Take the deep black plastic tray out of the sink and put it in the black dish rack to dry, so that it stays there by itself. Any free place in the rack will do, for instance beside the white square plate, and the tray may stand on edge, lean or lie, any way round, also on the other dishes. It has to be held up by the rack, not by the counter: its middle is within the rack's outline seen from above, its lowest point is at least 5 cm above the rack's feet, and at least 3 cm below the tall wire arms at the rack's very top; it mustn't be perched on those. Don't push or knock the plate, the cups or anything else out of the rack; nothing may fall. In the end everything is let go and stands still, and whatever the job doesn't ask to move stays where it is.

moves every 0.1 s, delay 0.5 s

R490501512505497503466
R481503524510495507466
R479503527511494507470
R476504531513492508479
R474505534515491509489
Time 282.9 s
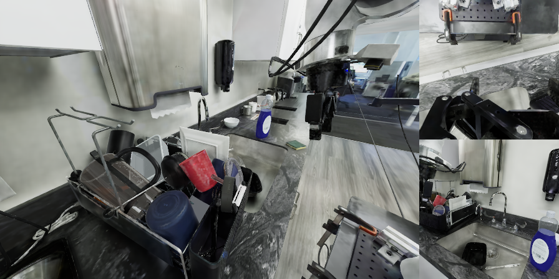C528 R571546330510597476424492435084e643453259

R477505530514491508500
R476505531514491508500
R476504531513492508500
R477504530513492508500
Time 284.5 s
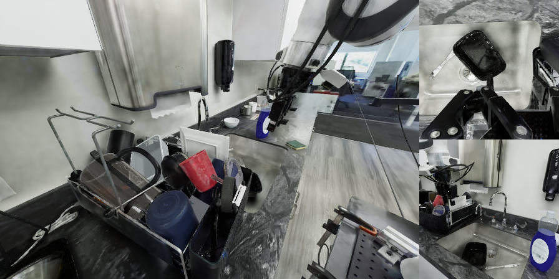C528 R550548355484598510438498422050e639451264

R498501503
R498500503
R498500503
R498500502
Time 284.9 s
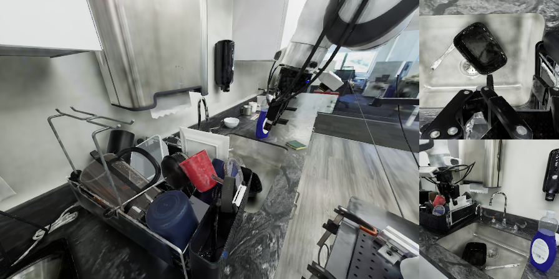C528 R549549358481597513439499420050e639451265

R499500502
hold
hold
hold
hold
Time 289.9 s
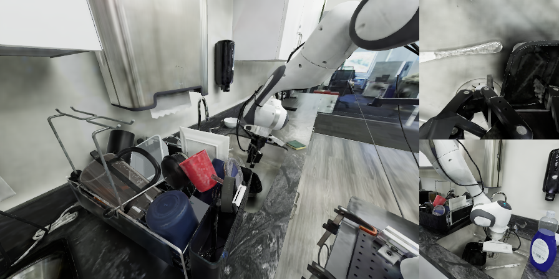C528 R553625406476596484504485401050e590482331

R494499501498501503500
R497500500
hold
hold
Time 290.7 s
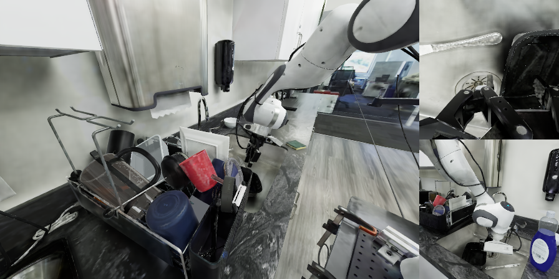C528 R550624407470594482503482402050e592483333

R497514496
R494528492499501499500
R493532491
R491539493
R489541496
R489536499
R491531501
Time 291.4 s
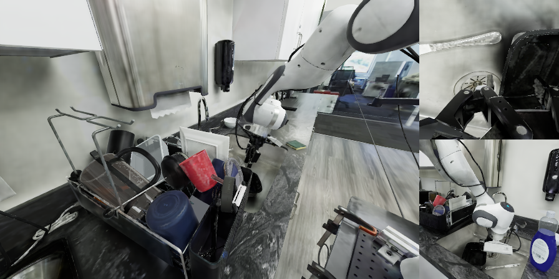C528 R549625406470593481503481402050e591484334

R494522504
R496514506503501500500
R498508507503501500500
R498504506503500500500
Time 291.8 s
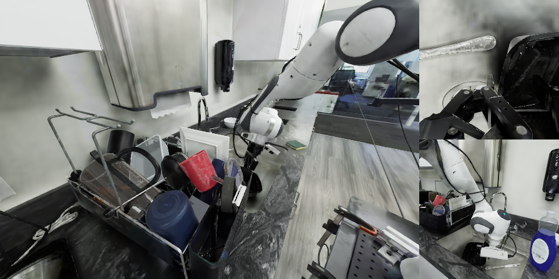C528 R546635401471593478503478402050e589489336

R499503506503500500460
R500502505503500500460
R500502505503501500460
R500502505502501500462
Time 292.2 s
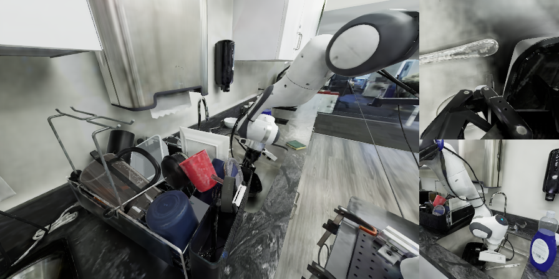C528 R544642400471593478503478402050e587494338

R501502504502501500472
R501502503502501500481
R501502503501500500486
R502502503502500500486
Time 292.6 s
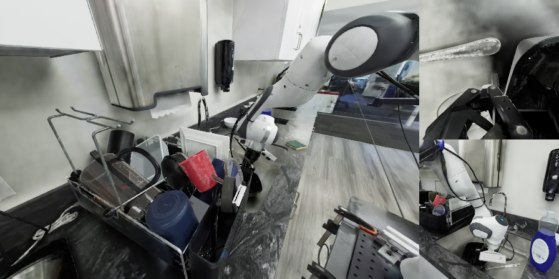C528 R544642401471593479503479402033e587495338

R502502503502500499486
R502502503
R502502503
R502502503
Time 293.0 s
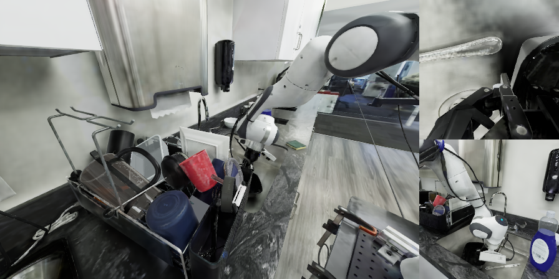C528 R544642401470593479502479402013e587495338

R502502503
R502490503
R502478503
R502463502
R504452500
R507442496500502498489
R511435492498504497490
R513428489496509497490
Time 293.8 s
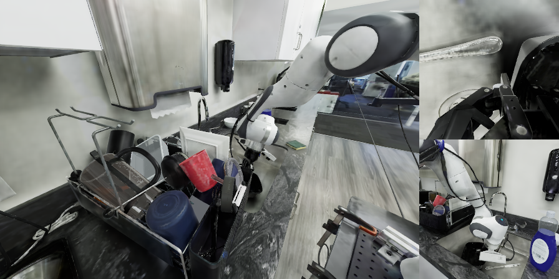C528 R543642401470593480502479402013e587494338

R514425488495513497490
R516425487494517497490
R517426487494520497490
R517429486494522497490
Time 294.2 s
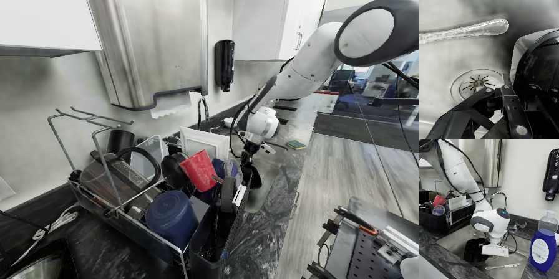C528 R542631406468593484502483401010e589488335

R517430486494523497490
R514450483494516497490
R512469481495509497490
R510487480495504497490
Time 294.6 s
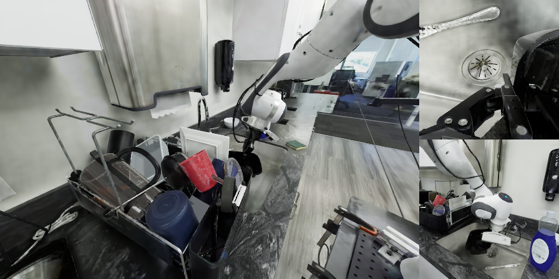C528 R543612409465593487489482402010e594477329

R509497481496502496490
R509499483496501496490
R508497485496501496490
R506495488497501497490
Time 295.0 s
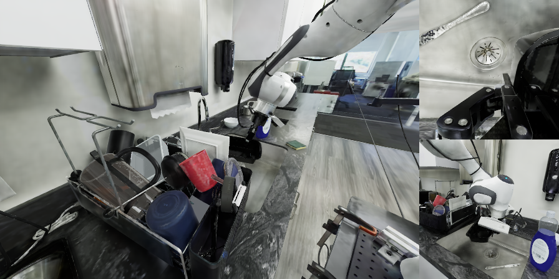C528 R545594411462592492470480407010e599468321

R504494492
R502495495
R501497498
hold
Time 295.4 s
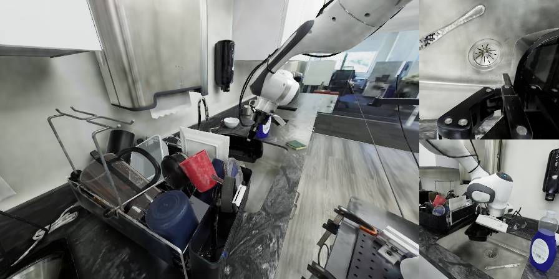C528 R546593408463592491468478408010e600467319

hold
R499502501
R499502502
R499502502
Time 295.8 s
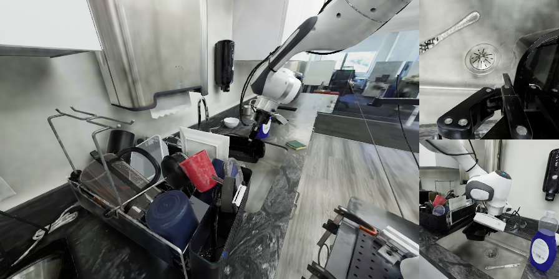C528 R547592406465593490467477409010e600465318

R499502502
R499502502
R499502502
R499502502
R499502502
R499502502
R499501502
R499501502
R499500502
R499500502
R499500502
R496487494501507501490
R494475485501515501490
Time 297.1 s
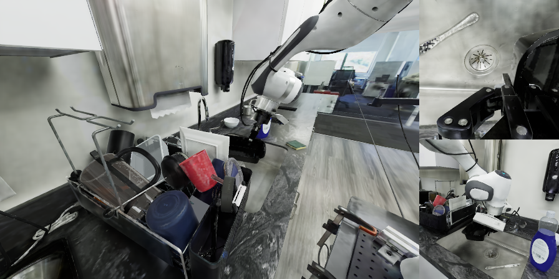C528 R547592405465593489467477409010e600465317

R492463476501523501490
R492454466501526501490
R495450460501528501490
R499450457501528501490
R502451456501529501490
R504453456501528502490
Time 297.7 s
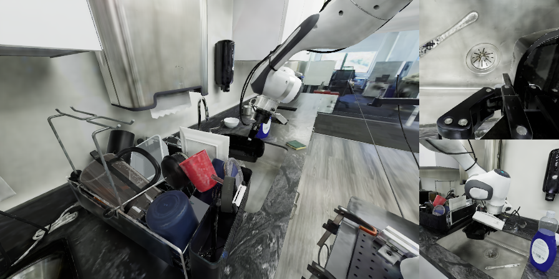C528 R546590405464593492460477411010e601464315

R504454457501528502490
R504455457500528502490
R502456458500529502490
R501456458501529503490
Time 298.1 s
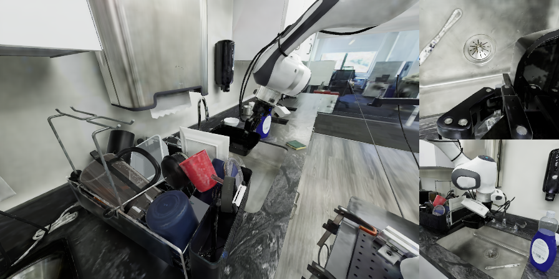C528 R541577399464593502438478425010e607457304

R499457458501528503490
R500457458501528502490
R497458456501528502490
R495459453501529501490
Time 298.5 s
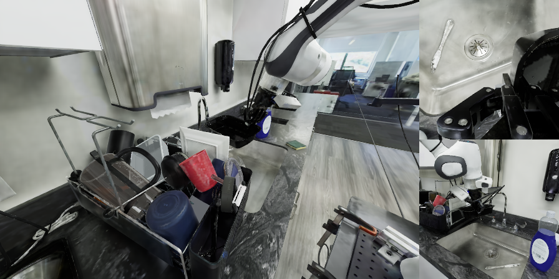C528 R539563390466593513420478444010e617451292

R492467452500524500490
R490474454499520499490
R489481457499517499490
R496489471499512498490
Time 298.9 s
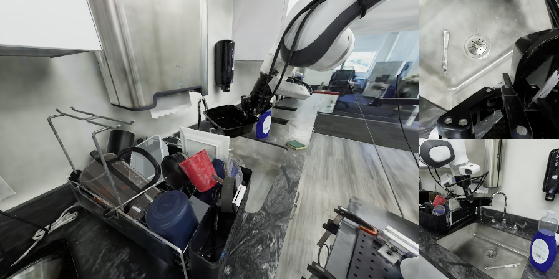C528 R535550379469592523408477468010e626449281

R492493474499508498490
R487495475499506498490
R480495471498506498490
R474496468498504497490
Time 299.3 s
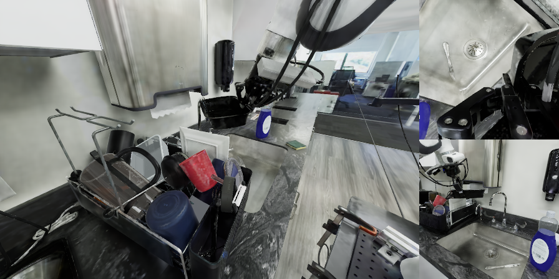C528 R528539366474592529404476489010e630449271

R470498468498503497490
R469500470498502498490
R465503474498502498490
R462504477497502498490
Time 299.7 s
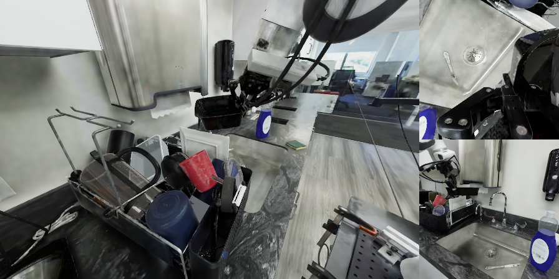C528 R523537357476592530403476497010e630450267

R463504480497502498490
R459504485497501498490
R456504489497501499490
R461504493497501499490
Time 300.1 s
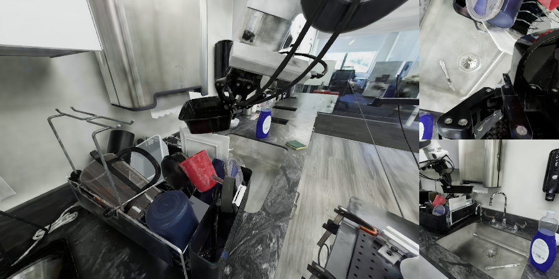C528 R513535347477593530403476499010e628450267

R459505496497501499490
R456505499497501499490
R466504499
R464505500498501499490
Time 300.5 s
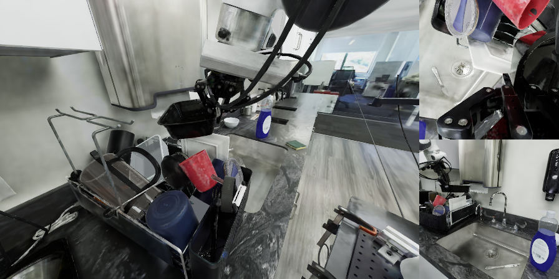C528 R502536341477593529403476499010e622450271

R463505500
R463508500496501501490
R463511500494501502490
R473511501495501502490
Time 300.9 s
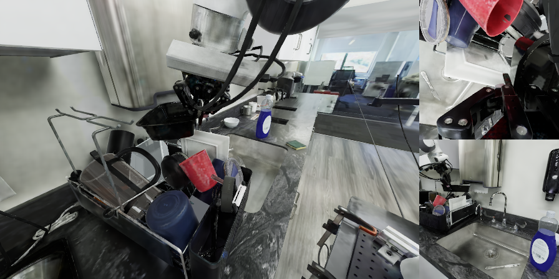C528 R489536340476593527403475500010e613450279

R480515502493502504490
R485516501493502506490
R489515500493501507490
R493514501493501507490
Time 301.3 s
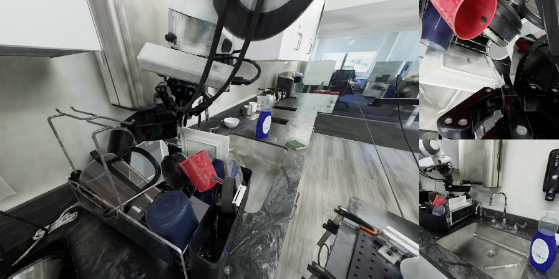C528 R480537340475593526403474500010e607452285

R497513501493501506490
R500513500494500505490
R501512499495500504490
R502511499496499504490
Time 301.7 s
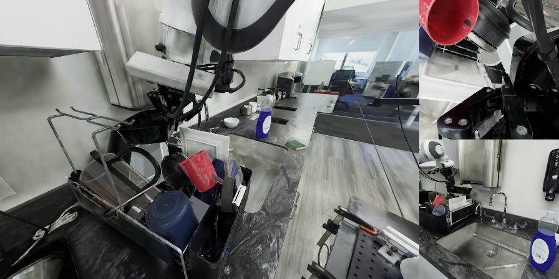C528 R474541341472594522404471503010e603454290

R502512498496499505490
R503512499496499505490
R504509499497500503490
R505507499498500502490
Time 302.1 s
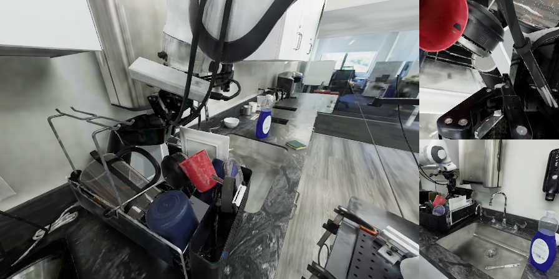C528 R472545342468593517406466506010e601455292

R504504498
R504503497
R504503497
R504503497
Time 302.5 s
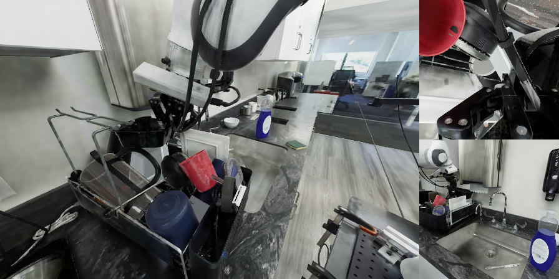C528 R471547342465592515407463508010e601455293

R505502498
R505500499
R505499499
R504499499
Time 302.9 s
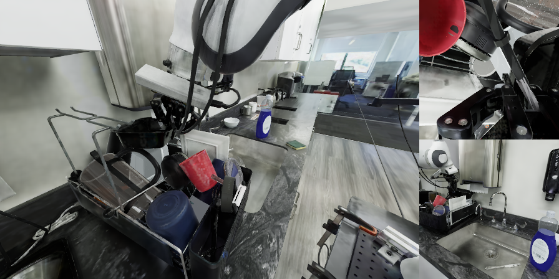C528 R471548342464592514408463508010e601455293

R504499499
R502499499
hold
hold
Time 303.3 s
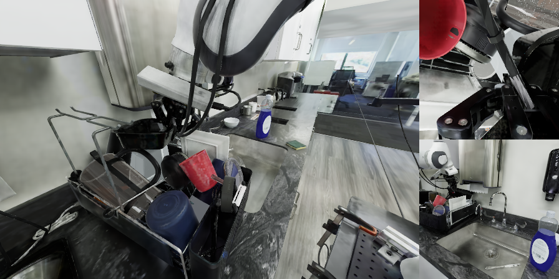C528 R471549342463592513408462508010e601455293

hold
hold
R499500500499500500524
R499500500499500500524
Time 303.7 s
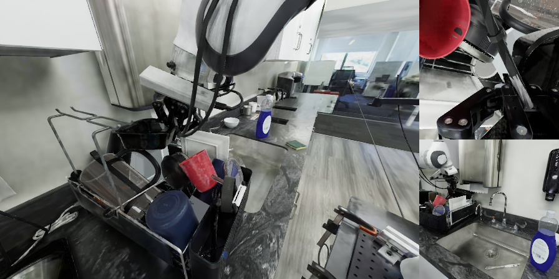C528 R472549342463592513408462508010e601455292

R499500500500500500523
R499500500500499500514
R499500500500499500505
hold
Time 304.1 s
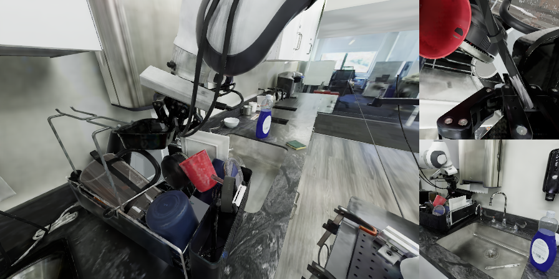C528 R472549342463592513408462508010e602455292

hold
hold
hold
hold
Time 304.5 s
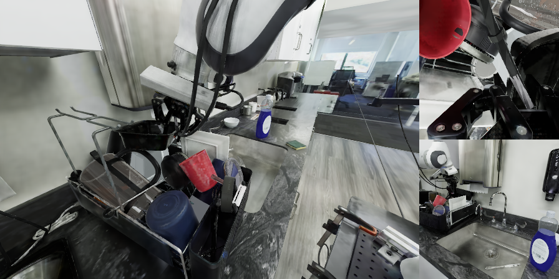C528 R472549342463592513408462508033e602455292

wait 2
R504487498
R509474496
R519460493
R528451490
R538455486501501498540
R544464483501501498540
R545476482501501498540
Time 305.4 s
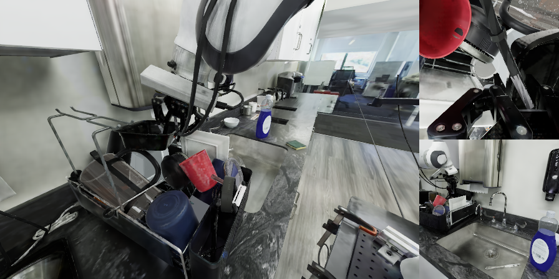C528 R472548342462592512408461507033e602454291

R538488487501501498538
R535493490501501498529
R531496493500501498521
R529496494500501499512
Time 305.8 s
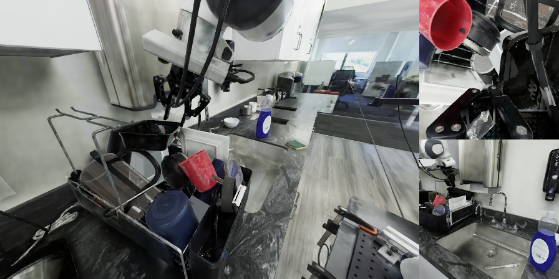C528 R477535339461592512408460507041e609452285

R526495495
R523495494
R520496494
R518497494
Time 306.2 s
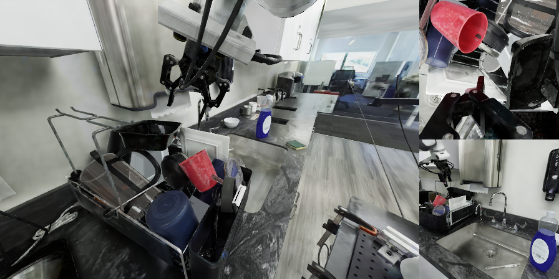C528 R486529335462592512408461507076e616450276

R517497494
R517497495
R515497495
R512498496
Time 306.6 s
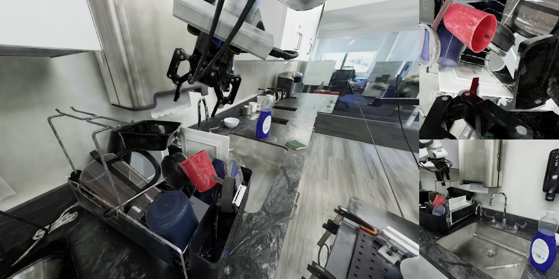C528 R491527333462592513408461507084e620450271

R510499496
R508501497
R507501497
R506501497
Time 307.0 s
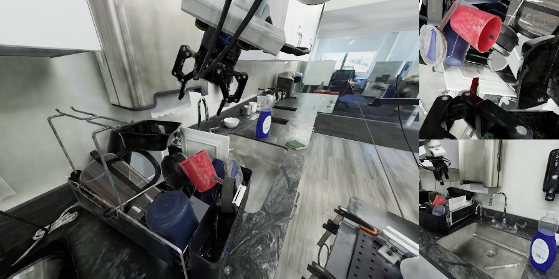C528 R494526332462592513408461508084e623450269

R506500497
R505500498
R504500498
R502500499
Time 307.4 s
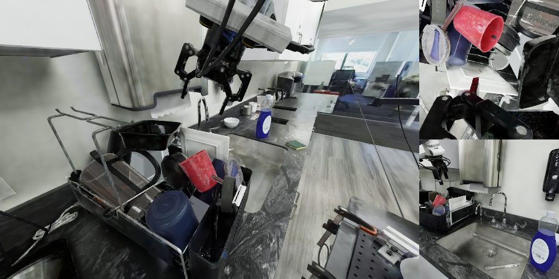C528 R495526332462592513408461508084e624450267

hold
hold
hold
hold
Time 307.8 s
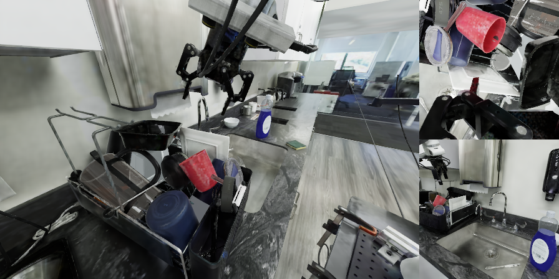C528 R496526332463592513408461508084e625450267

hold
hold
hold
hold
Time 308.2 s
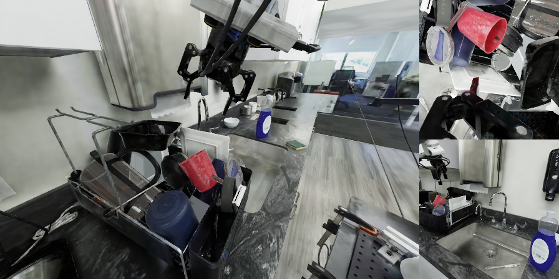C528 R497526331463592513408462508084e625450267

hold
hold
hold
hold
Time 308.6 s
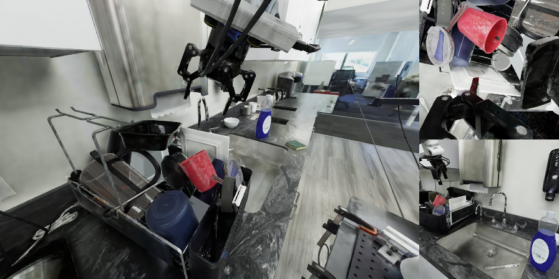C528 R497526331463592513408462508084e625450267

hold
hold
hold
hold
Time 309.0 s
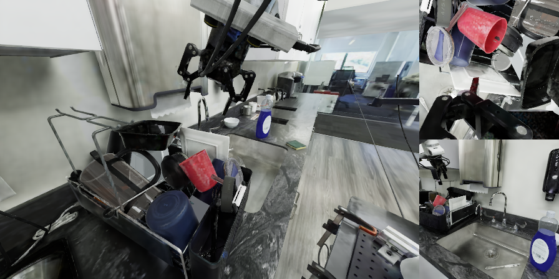C528 R497526331463592513408462508084e625450267

done
